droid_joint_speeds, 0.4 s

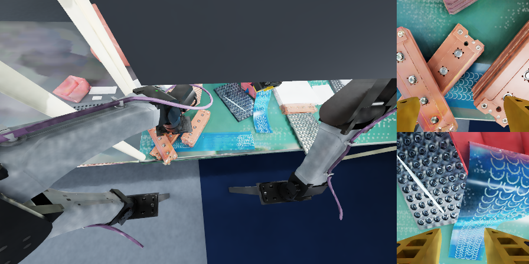R joints 2 126 118 -75 -2 -9, 453 -293 134, 12 4 -99, 18 -98 -2, 37. L joints -39 93 67 -52 -10 -43, 275 127 106, 26 2 -96, 10 -100 1, 79. Camera 44 71 557, 42 -8 -90, -8 -100 5

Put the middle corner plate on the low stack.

[-0.21, -0.09, -0.14, 0.07, 0.09, 0.49, 0.51, 0.16, -0.21, -0.36, 0.04, -0.10, -0.45, 0.18]
